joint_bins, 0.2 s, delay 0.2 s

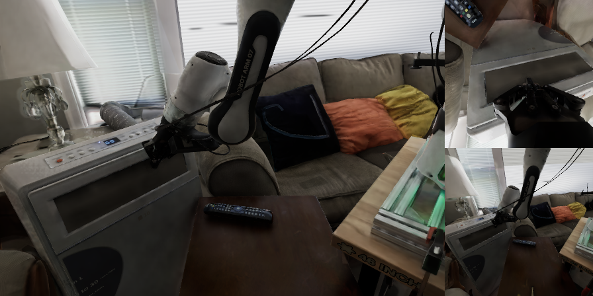R joints 45 47 -12 -112 -9 194 54, 592 418 184, 49 28 -82, -3 95 31, 1. Camera 2 691 524, 66 -60 -44, -69 -72 -6

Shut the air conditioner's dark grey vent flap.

139 119 123 114 133 131 127 147
